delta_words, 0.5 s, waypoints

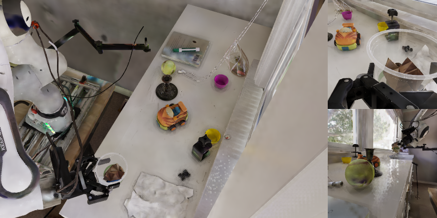R -153 872 318, 85 34 40, 43 0 -90, 82. Camera 1009, 0 85 53, 100 0 0

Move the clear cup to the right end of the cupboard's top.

R left 21 down 16 near 69 cw 12 open 1
